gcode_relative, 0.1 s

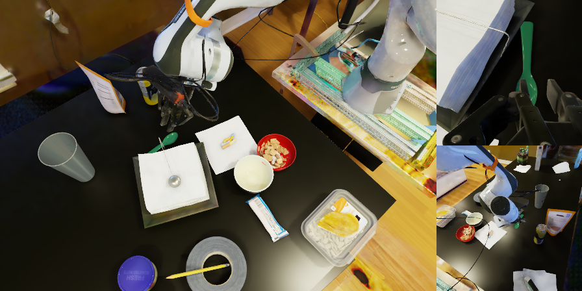R 545 -345 81, 55 4 -83, 3 -100 -3, 27. Camera 733 93 825, -31 -33 -89, -74 67 0

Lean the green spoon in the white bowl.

G91 G1 X1.7 Y0.3 Z-1.6 A0.1 B-0.2 C-0.3 S27.0
